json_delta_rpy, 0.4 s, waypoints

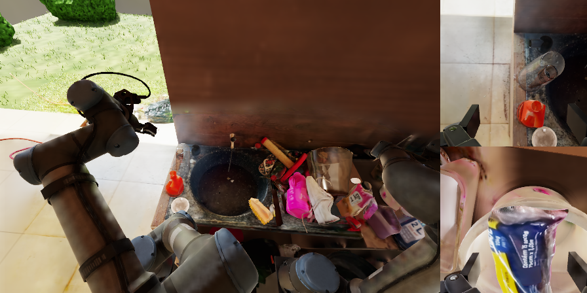R 396 -881 156, 0 -34 -94, 99 13 -5, 88. L 378 365 421, 48 -2 -88, 1 -100 3, 87. Camera -121 25 931, 67 4 -74, 8 -100 2

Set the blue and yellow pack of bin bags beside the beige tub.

{"right": {"position": {"x": 0.2, "y": -14.1, "z": -42.5}, "rotation": {"roll": 0.3, "pitch": -0.1, "yaw": -0.1}}, "left": {"grip": 1.00}}
